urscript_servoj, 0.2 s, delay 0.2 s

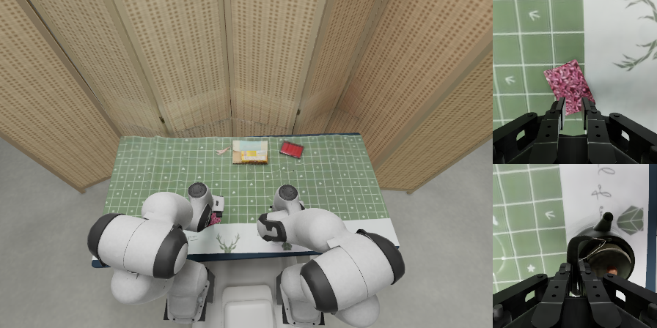R joints 8 -16 15 -175 10 159 61, 277 -153 96, 0 -1 -100, -100 5 0, 6. L joints -6 -9 -9 -174 -5 167 34, 292 180 74, 2 0 -100, -100 -1 -2, 20. Camera -87 -7 1261, 49 1 -87, 3 -100 0
servoj([0.1476, -0.2862, 0.2612, -3.0535, 0.1792, 2.7730, 1.0601]) # right
rq_move(236) # right
servoj([-0.1077, -0.1581, -0.1550, -3.0454, -0.0874, 2.9068, 0.5965]) # left
rq_move(196) # left

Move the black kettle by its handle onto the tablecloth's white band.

servoj([0.1335, -0.2673, 0.2645, -3.0618, 0.2020, 2.7979, 1.0263]) # right
rq_move(255) # right
servoj([-0.0891, -0.1047, -0.1788, -3.0122, -0.0571, 2.9074, 0.5608]) # left
rq_move(195) # left
